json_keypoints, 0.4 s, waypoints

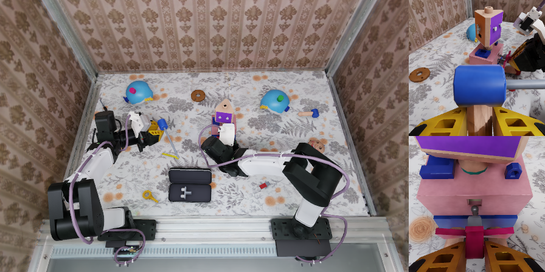R 317 -49 78, 79 -1 -61, -1 -100 0, 14. L 311 186 185, 42 -86 -27, -90 -44 -1, 18. Camera -154 6 958, 49 2 -87, 0 -100 -3
{"right": {"points": [221.8, -47.9, 151.1, 317.1, -32.1, 77.9, 316.8, -65.7, 78.0]}, "left": {"points": [260.0, 289.6, 217.3, 293.8, 177.6, 184.7, 327.7, 194.1, 185.0]}}

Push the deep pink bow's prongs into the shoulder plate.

{"right": {"points": [223.4, -47.1, 151.6, 318.8, -37.3, 78.9, 318.7, -57.3, 78.7]}, "left": {"points": [259.9, 289.6, 217.1, 301.8, 181.5, 184.6, 319.7, 190.2, 184.9]}}
